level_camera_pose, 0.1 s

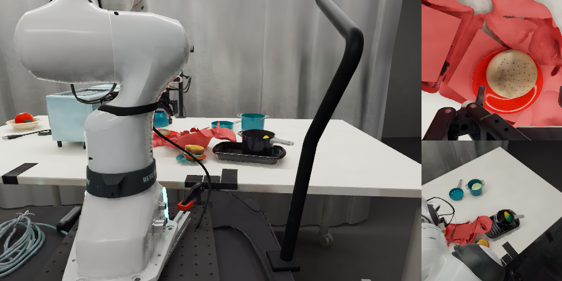R -209 262 1173, -2 100 2, -94 -2 35, 82. Camera 338, 0 28 96, 100 0 0
R448565543498600502406498535082

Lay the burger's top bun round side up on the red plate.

R449550535500600500406500535082
